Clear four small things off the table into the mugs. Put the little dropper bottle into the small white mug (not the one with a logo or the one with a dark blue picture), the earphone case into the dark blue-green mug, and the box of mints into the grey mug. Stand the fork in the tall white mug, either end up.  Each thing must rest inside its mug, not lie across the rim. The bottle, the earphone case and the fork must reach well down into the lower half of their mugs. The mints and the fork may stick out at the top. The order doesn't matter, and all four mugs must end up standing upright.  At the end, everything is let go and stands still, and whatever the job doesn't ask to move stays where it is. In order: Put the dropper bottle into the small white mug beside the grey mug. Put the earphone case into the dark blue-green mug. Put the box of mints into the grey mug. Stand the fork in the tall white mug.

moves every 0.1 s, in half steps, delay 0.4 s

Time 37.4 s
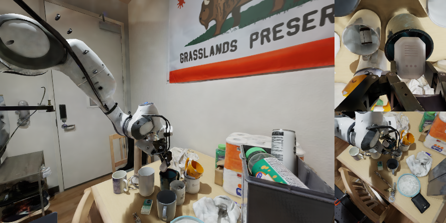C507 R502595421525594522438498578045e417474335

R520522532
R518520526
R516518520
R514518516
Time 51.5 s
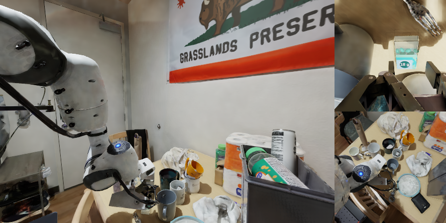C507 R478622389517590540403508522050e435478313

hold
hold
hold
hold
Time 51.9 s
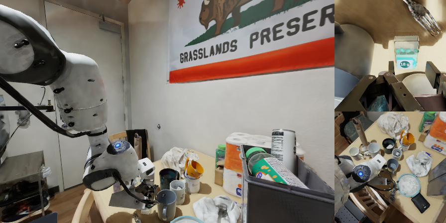C507 R478622389517590540403509522050e434478313

hold
R500506502500500500505
R502512504500500500505
R502518504
R504524504
R504524504
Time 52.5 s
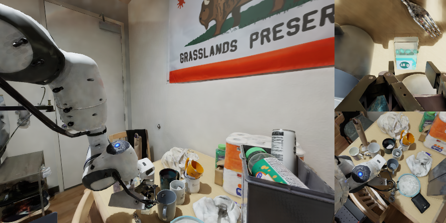C507 R478622388517590540403509522051e434477313

R504530506
R504532508
R506536510
R508536512
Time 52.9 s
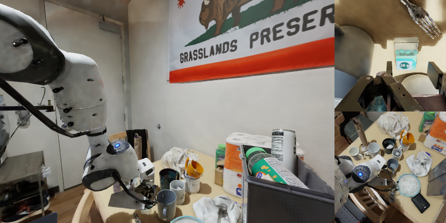C507 R478623388517590539403509522056e434478313

R510538512
R512538514
R514538514
R516536514
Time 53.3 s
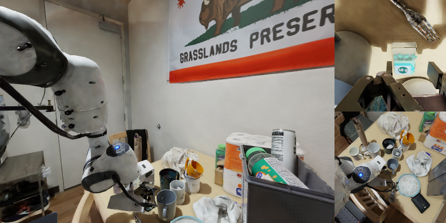C507 R477625387516591539403508522056e435479313

R514536512
R512536510
R510530510
R512526510
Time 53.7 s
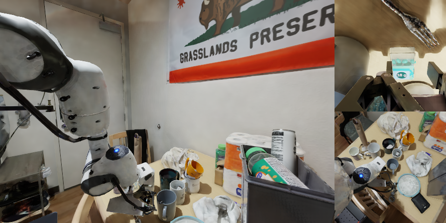C507 R476627387516591539403507523056e437481314

R512522512
R514520512
R514518512
R514518512
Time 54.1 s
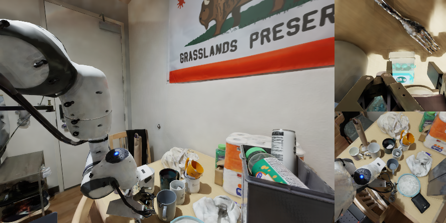C507 R476630387516591539403507523056e439482314

R512518510
R508514508
R504508504
R502502502
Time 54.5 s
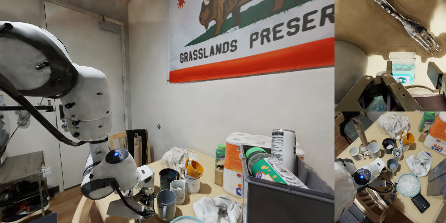C507 R477630387517591539403508523056e440483315

hold
R500496498
R500496498
R498496498
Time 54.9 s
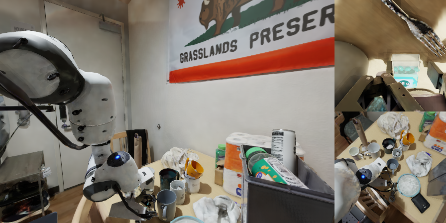C507 R478633389517590540403509522056e442486316

R498496498
R498496498
R498496498
R498496498
R498496498
R498496498
R498496498
R498496498
R498496498
R496498498
R496498498
R494500498
R496500498
hold
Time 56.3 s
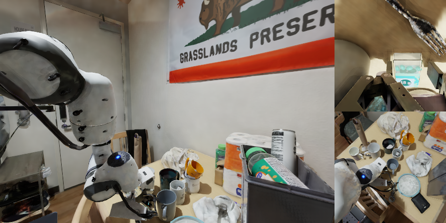C507 R478632389518590540403509522056e442486316

hold
hold
hold
R500500500500500502460
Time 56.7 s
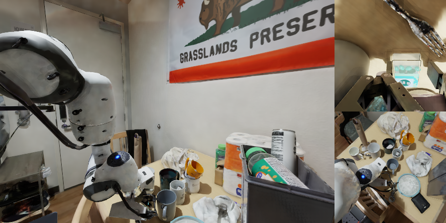C507 R478632389517590540403509522056e441486316

R500500500500500502460
R500500500500500502460
R498500500500500502460
R498502500500500502461
R498500500500500502461
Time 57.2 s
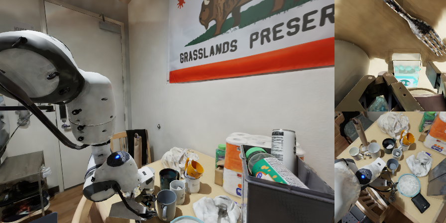C507 R478632388518590540403509522047e441485316

R500500500500500502461
hold
hold
hold
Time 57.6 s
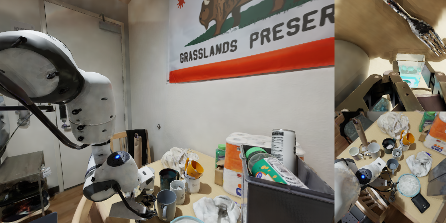C507 R478632388517590539403509522039e441485316

hold
R500476500
R498452498
R500416488
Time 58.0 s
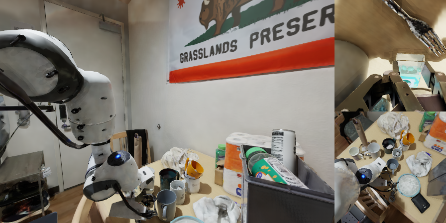C507 R478632388517590539403509522039e441485316

R498388474
R498382462490492492490
R499386450480486486490
R499402452472478482490
R496412460468472478490
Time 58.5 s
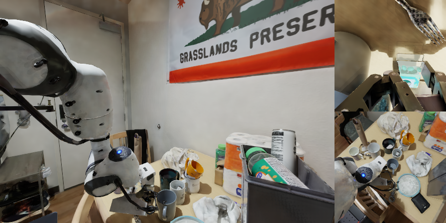C507 R478626389516590541403507522039e437481313

R498420466466468476490
R502424470464466476490
R506424474464466478490
R510424476466468478490
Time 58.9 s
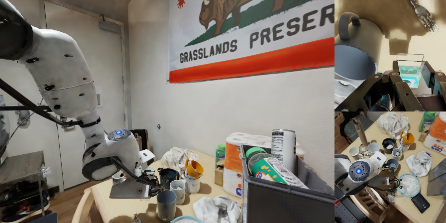C507 R479611384517592535402513513039e422469310

R518426480466466480490
R524430484466466482490
R534434490466466486490
R542440496468464488490
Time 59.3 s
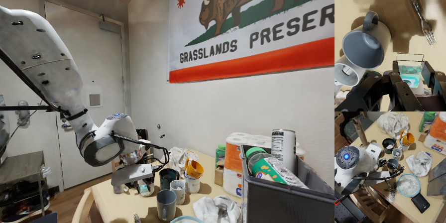C507 R479602379522596520403524491039e406462312

R554454505466462490490
R562466511466460492490
R568486523466460494490
R572504535466458498490
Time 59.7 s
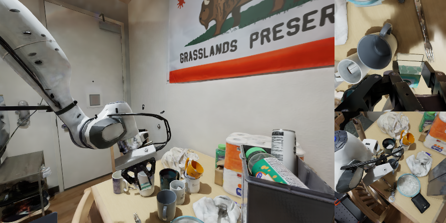C507 R482592373528596506409528471039e396459311

R569526549466458500490
R567540557464458504490
R557550565466462506490
R549552569470464508490
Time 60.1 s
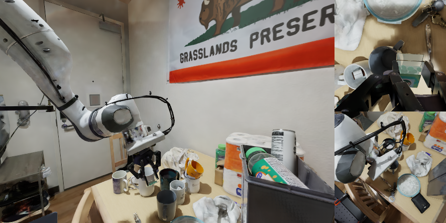C507 R490585370534594491417526451039e396459311

R539550566476470508490
R529548560482474508490
R521544554486478508490
R515542548488482508490
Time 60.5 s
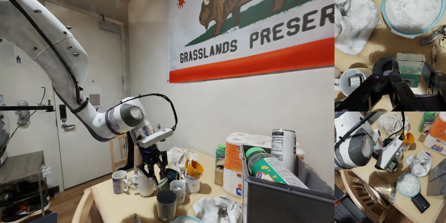C507 R498587372539590479427515433039e406462314

R511540546490484508490
R509538546492484508490
R510538544492484508490
R508536542492484508490
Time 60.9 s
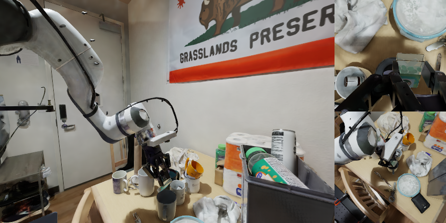C507 R502591376540587472434507426039e414466318

R506532540496486506490
R504528538498490506490
R502526534500490506490
R500522534500492506490
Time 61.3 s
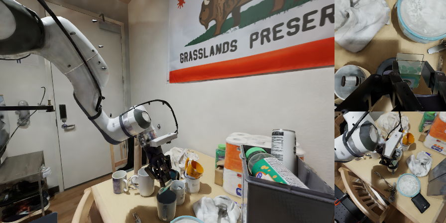C507 R503594377541586469437502423039e418468320

R500522534500492506490
R498522534502492506490
R498520528502494506490
R498516520502496506490
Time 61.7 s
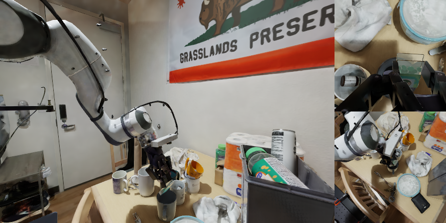C507 R504595378541585468438501422039e419470322

R500510512
R500504506
hold
R496498500
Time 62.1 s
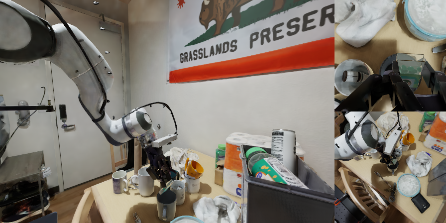C507 R504597381541586469440499420039e420471323

R494498500
R496498500
R496498500
R498496498
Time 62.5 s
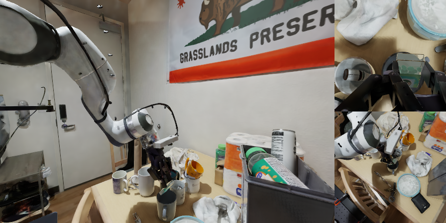C507 R504598382540586469441499419039e422472324

R498496498
R498496496
R498496496
R498496496
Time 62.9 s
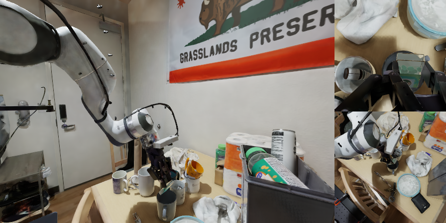C507 R504598382539587470441499420039e422472324

R496496496
R496498496
R496500496
R496500496
R496500498
R498500498
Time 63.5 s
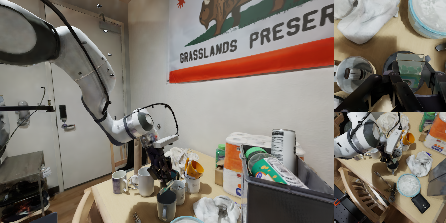C507 R504598383540587470441499420039e422472324

hold
hold
hold
hold
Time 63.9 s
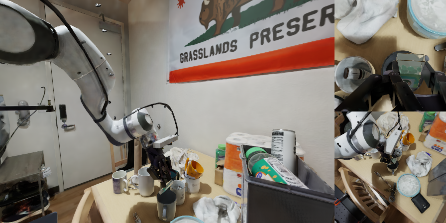C507 R504597382540587470441499419039e421471323

R504510502
R508518504
R508538504
R508558506
R508574508
R508578510
R510566512
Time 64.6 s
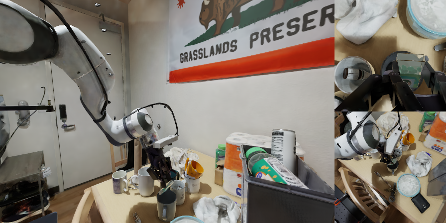C507 R504598382539587470441499420039e421471323

R512556514
R516546514500500494490
R516542516500500494490
R518538516500500494490
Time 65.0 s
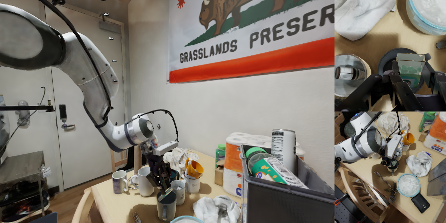C507 R503606381538588470441498419039e424474325

R518536516500502494490
R518532516500502494490
R516530514500500494490
R512530514500500494490
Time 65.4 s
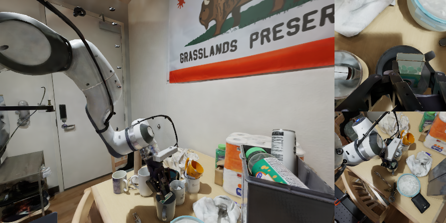C507 R502611380538588470441498419039e427476326

R512526512498500494490
R510524512498500494490
R510522512
R510520512
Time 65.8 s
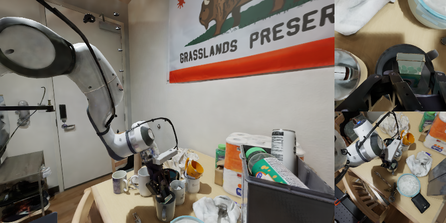C507 R502614380538588470441498419039e428477327

R512518512
R512516512
R512514512
R512508510
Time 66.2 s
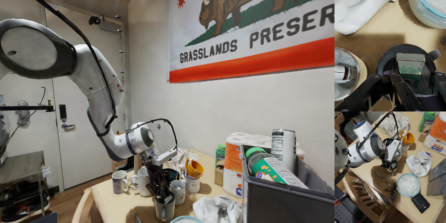C507 R502615380538588470441498419039e428478327

R510504506
R508498500
R504496498
R500494496
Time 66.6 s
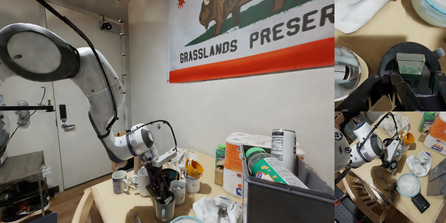C507 R502617381539587470441499419039e429479328

R498494496
R498496496
R498496496
R498496496
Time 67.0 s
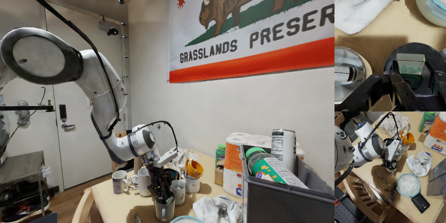C507 R504617382540587471441500419039e430480329

R498496498
R498496498
R498496498
R498496498
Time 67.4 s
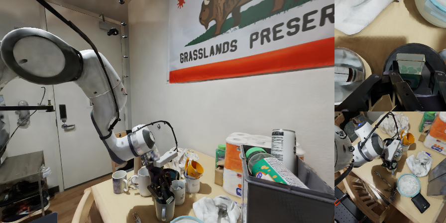C507 R504617382540587470441499419039e430480329

R498496498
R498496498
R498496498
R498496498
R496498498
R496498498
R496500498
R496500498
R496500498
R496502498500500502514
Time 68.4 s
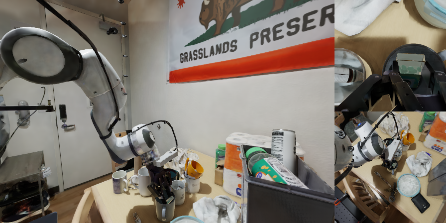C507 R504617382540586470441499419039e430480329

R496502498500500502507
R496502500500500502507
hold
hold
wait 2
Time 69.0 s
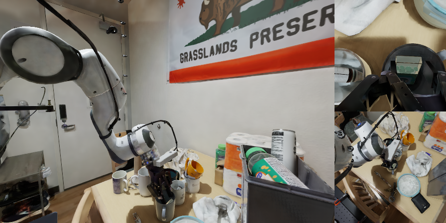C507 R504617382540586470441499419045e430480329

hold
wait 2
R498476498
R498450496
R488426486506502502500
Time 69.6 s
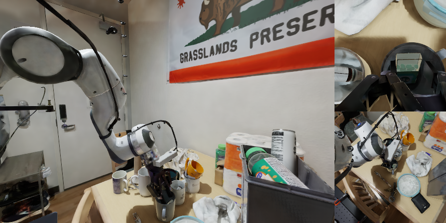C507 R504617382540586470441499419045e430480329

R478410474510504506500
R468416460520506514500
R461428450530508520500
R457452442538510524500
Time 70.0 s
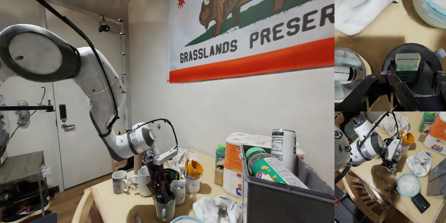C507 R503614382539587470441499420045e428478328

R453470433542512526500
R451494431542512528500
R453512433540512526500
R457528440540512526500
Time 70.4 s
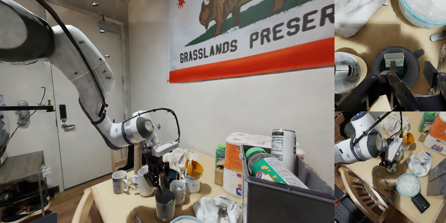C507 R499602378529593476437500423045e420470320

R461538446540512526500
R469548454538514526500
R478556458536514526500
R488562472534514526500
